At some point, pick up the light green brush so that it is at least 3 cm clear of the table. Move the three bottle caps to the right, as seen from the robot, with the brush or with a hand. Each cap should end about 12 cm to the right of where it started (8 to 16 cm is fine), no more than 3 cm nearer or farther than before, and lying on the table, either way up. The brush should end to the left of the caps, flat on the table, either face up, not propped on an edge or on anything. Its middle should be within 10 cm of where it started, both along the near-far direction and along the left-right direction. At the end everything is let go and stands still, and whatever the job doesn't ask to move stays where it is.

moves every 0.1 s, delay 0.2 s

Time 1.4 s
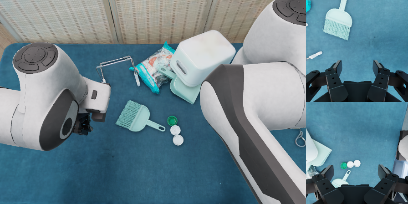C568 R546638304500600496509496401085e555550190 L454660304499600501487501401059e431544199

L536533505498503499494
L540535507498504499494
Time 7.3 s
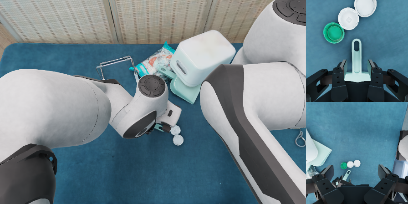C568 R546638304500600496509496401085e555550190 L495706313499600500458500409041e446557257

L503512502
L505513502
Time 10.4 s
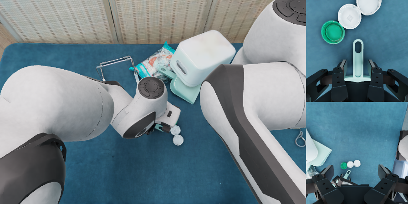C568 R546638304500600496509496401085e555550190 L496710314500600500459500409040e448559260

L499499500500500500461
L499499500500500500476
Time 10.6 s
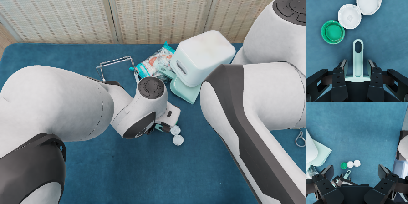C568 R546638304500600496509496401085e555550190 L496710314500600500459500409023e448559260

L499499500500500500481
L499499500500500500481
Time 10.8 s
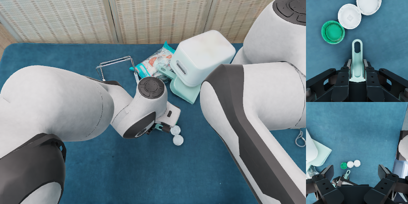C568 R546638304500600496509496401085e555550190 L496710314500600500459500409020e448559260

L500499500500500500481
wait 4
R500496500 L500487499499499498490
R500491500 L501476499499498496490
R500484500 L503462498496496492490
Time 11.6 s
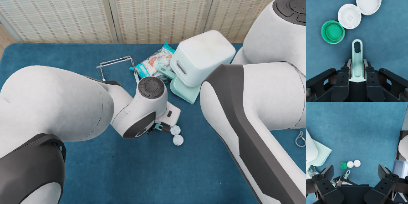C568 R546638304500600496509496401085e555550190 L496710314500600500459500409020e447559260

R500477499 L503453496494495488490
R500474498 L502451495494495486490
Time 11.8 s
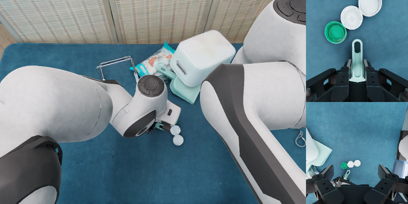C568 R546637305500600496509496401085e555550190 L498704314505600498462500408020e445556257

R500469497 L503451493494493483490
R500466496 L506452492493492480490
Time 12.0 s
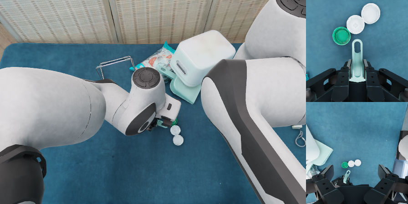C568 R546634305500600496510496401085e555550190 L499698315510599495464499407020e442554254

R500470496 L510456490493491478490
R501475496 L513460491493491477490
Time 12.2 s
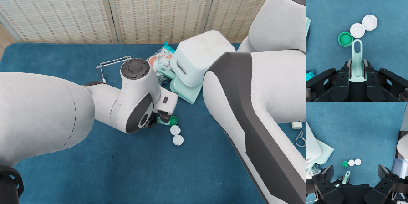C568 R546629306500600496510496401085e556551189 L501689314524597492470499405020e439550247

R501484496 L516467492494490477490
R501492495 L518472493495490477490
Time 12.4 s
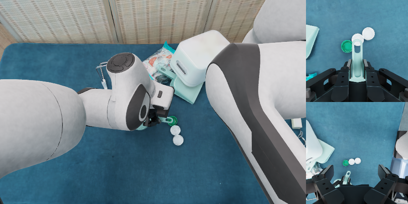C568 R546625306500600497510497401085e556551188 L503682312536593490475499403020e438548243

R501496495 L519479493496489476490
R501498495 L519484493496489476490
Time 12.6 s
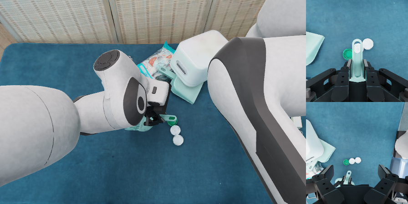C568 R546624306500600497510497401085e556551188 L507678311548587490480499402020e438547240

R501498495 L518491494497489476490
R501498496 L518496494497489476490
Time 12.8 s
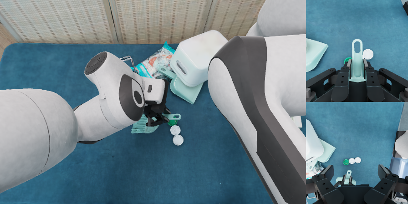C568 R546624306500600497510497401085e556551188 L509676311557582491485499401020e438547239

R501498496 L517502496498489476490
R501498498 L515507497498489476490
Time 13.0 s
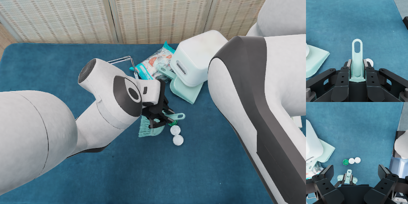C568 R546624305500600496510496401085e556551188 L513674310567574493490499400020e438546238

R501498499 L511510499499492482490
L508514501499494486490
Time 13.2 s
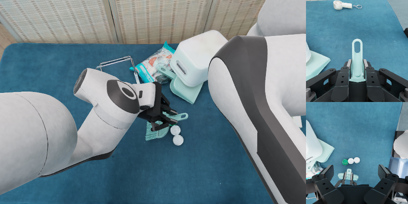C568 R546624305500600495510495401085e556551188 L515674308576565497496500400020e437547239

L507515503499495489490
L507515504499495489490
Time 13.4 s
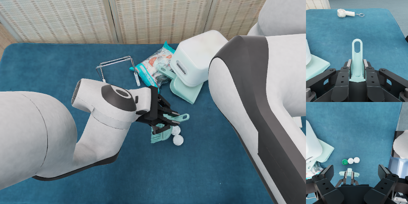C568 R546623304500600496510496401085e556551188 L516675308580559499499500400020e436547242

L506515504499495490490
L506515504500495490490
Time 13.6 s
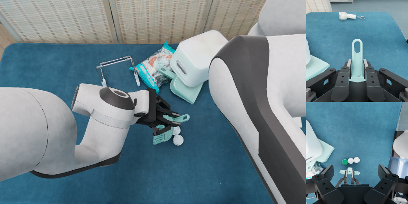C568 R546623304500600496510496401085e556551188 L517676307582557500500500400020e436548244

L505515505500495490490
L504514505500496491490
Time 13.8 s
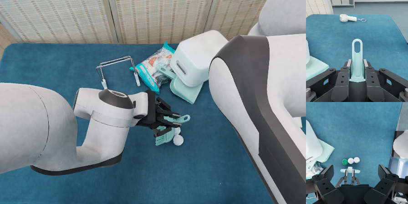C568 R546623304500600496510496401085e556551188 L518678307585553502502500400020e435549247

L503512505500497493490
L502509507500497495490
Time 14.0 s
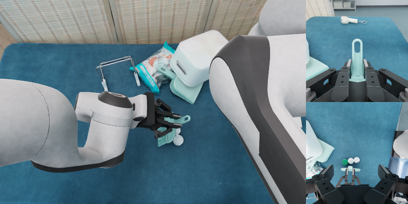C568 R546623304500600496509496401085e556551188 L518679307586551502503500400020e434550249

L502506508500497496490
L502504508500497497490
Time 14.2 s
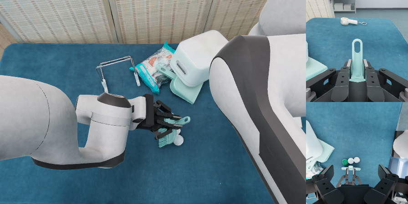C568 R546623304500600496509496401085e556551188 L518680306587549502503500400020e433551251

L502504508501497497490
L502504508501497497490
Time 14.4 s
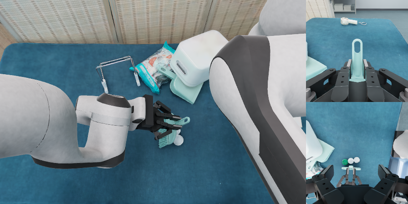C568 R546623304500600496509496401085e556551188 L518680307587549503503500400020e433551251

L502504507500498497490
L502504506
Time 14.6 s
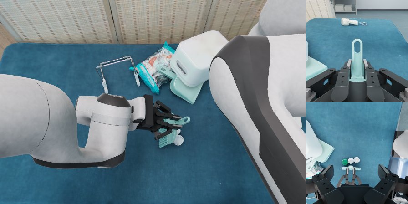C568 R546623304500600496509496401085e556551188 L518680307587549504504500400020e433551251

L502503505
L501501503
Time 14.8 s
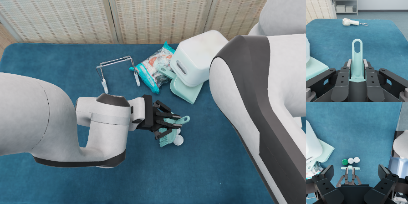C568 R546623304500600496509496401085e556551188 L518681308588547504505500400020e432552253

hold
hold
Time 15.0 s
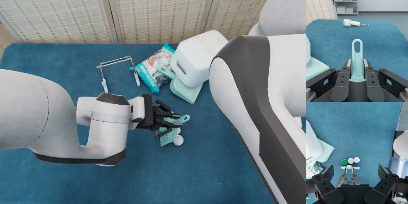C568 R546623304500600496509496401085e556551188 L519681309589546505505499400020e431553255

L499499498
L499500498
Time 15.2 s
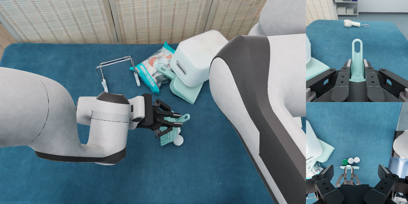C568 R546623304500600496509496401085e556551188 L519681309589546505506499400020e431553255

L499500498
L499500498
L499500498
L499500498
L499500498
L499500498
L499500498
L499500498
L499500498
L499500498
L499500498
L502501498
L505503498
L514506499
L522508500
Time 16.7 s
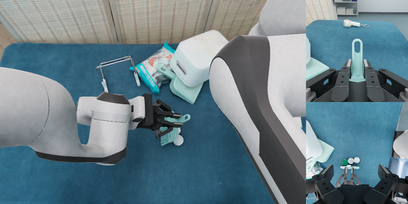C568 R546623304500600496509496401085e556551188 L519681309589546504505500400020e432553255

L531510502
L539511504
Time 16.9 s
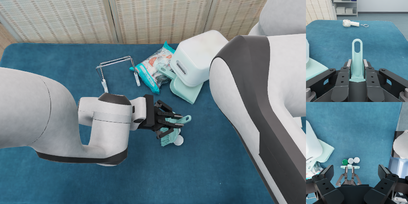C568 R546623304500600496509496401085e556551188 L521681307588547504504501400020e433553255

L544511507
L546511508
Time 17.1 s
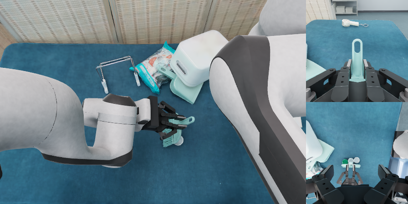C568 R546623304500600496509496401085e556551188 L526682307588548504504501400020e435554256

L547511510
L546511510
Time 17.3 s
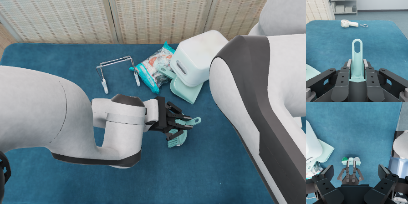C568 R546623304500600496509496401085e556551188 L530682307588548504504501400020e436555257

L546510510
L546510510
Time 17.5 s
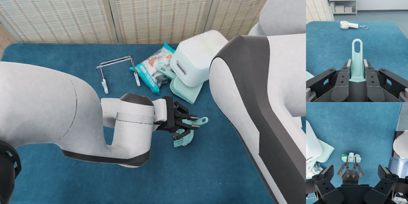C568 R546623304500600495509495401085e556551188 L536682307588548504504501400020e438557260

L546510509
L546510509
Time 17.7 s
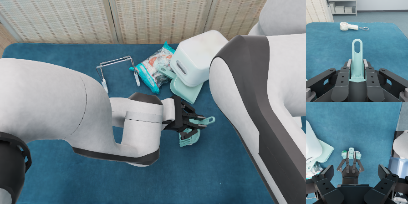C568 R546623304500600495509495401085e556551188 L542682308588548504504501400020e440558262

L542509510
L537509510
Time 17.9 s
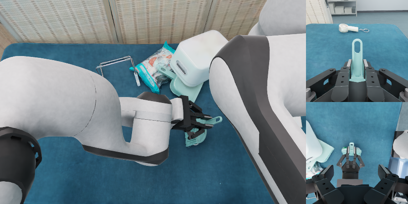C568 R546623304500600495509495401085e556551188 L548682308588548504503501400020e442560264

L528509511
L521509512499497499490
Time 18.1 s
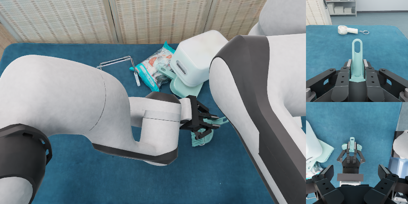C568 R546623304500600495509495401085e556551188 L554682307588547503503501400020e445562266

L514502512
L509495512
